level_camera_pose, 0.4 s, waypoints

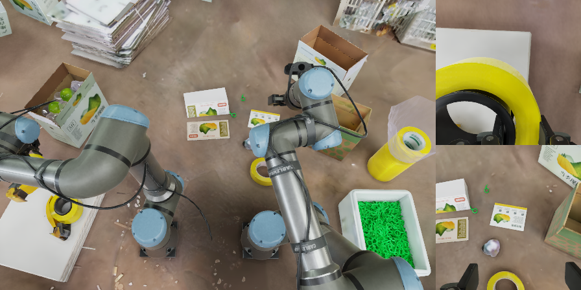R 231 847 599, 1 89 46, 100 -1 -2, 87. L -703 1061 498, 0 100 0, 19 0 98, 35. Camera 1269, -1 89 46, 100 1 0
R558712400501589546600499498087 L324765375500600500519500598035

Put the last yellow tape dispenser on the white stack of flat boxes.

R558712400501589546600499498088 L313784354500600500502500600000
